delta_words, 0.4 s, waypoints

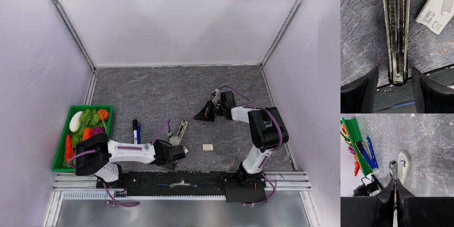R 115 898 485, -79 54 30, 53 84 -12, 0. L -44 942 248, 13 94 32, 92 0 -39, 48. Camera 963, -3 87 49, 100 3 0

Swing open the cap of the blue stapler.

R left 128 up 20 away 21 tipnear 2 ccw 17 tipright 1 L left 8 up 72 away 13 ccw 1 tipright 1 open 1
